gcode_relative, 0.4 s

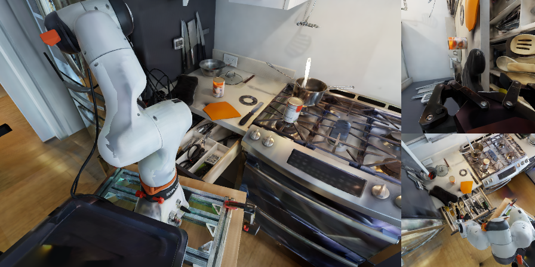R 534 222 61, 83 -48 -28, -24 14 -96, 88. Camera -344 -251 706, 71 23 -67, 31 -95 0

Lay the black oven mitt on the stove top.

G91 G1 X21.7 Y-8.0 Z-30.8 A-6.7 B-11.2 C0.0 S87.8
